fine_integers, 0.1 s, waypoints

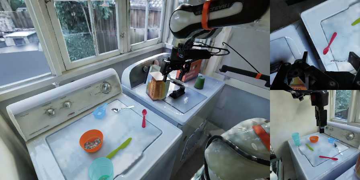R 360 -112 311, 4 10 -99, 30 95 10, 88. Camera 1 393 652, 66 -50 -56, -61 -80 0
36016,-11193,31050,4704,30808,1602,8800

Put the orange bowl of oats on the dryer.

37126,-7666,29756,4704,30808,1602,8219
